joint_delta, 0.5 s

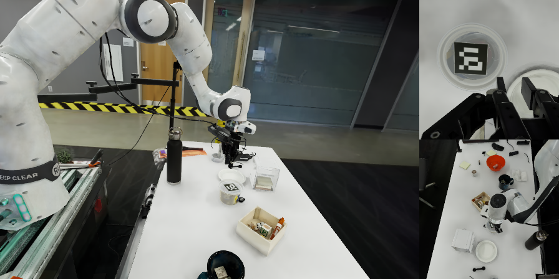R joints 18 46 6 -95 -7 141 10, 618 272 162, 0 0 -100, -32 95 0, 26. Camera 348 -519 615, 19 90 -38, 98 -16 10

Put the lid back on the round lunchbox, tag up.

R501505499505499503501499
